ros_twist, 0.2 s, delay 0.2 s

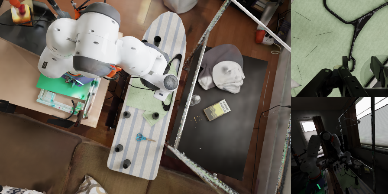R 447 68 258, -11 14 -98, 79 62 0, 38. Camera 435 -202 1425, -5 15 -99, 95 30 0

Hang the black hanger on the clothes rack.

twist: {linear: {x: -0.007, y: -0.006, z: -0.057}, angular: {x: 0.06, y: 0.06, z: -0.16}}
gripper: {position: 0.034}
